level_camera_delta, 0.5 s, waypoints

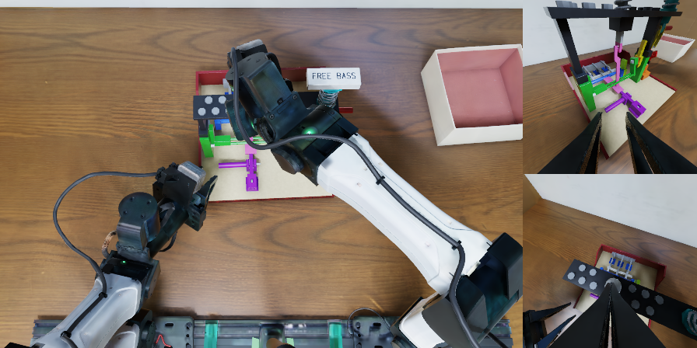R -19 645 358, -28 69 67, 92 -1 40, 0. L -102 785 262, 51 35 78, 84 -3 -54, 31. Camera 900, 0 95 32, 100 0 0

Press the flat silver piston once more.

R500497501501500501500 L500500500500500500501
